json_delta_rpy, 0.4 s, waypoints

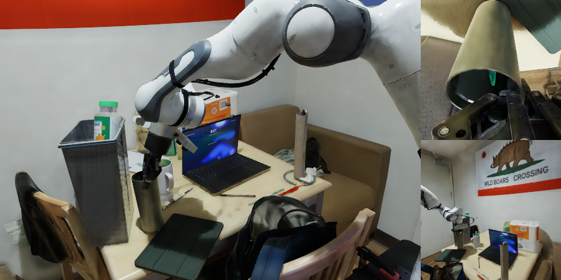R 663 313 189, 7 39 -92, -99 17 0, 8. Camera -93 531 621, 80 -48 -36, -53 -85 -4

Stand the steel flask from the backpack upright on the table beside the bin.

{"arm": {"position": {"x": 1.6, "y": 2.9, "z": -9.4}, "rotation": {"roll": 0.6, "pitch": -0.2, "yaw": -0.1}, "grip": 0.00}}
